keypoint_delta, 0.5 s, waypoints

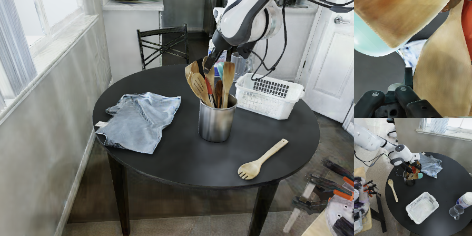R 131 348 872, -24 90 37, -46 22 -86, 59. Camera 607, 1 56 83, 100 -2 0

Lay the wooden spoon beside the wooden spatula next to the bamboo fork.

R469290513484510465520493533
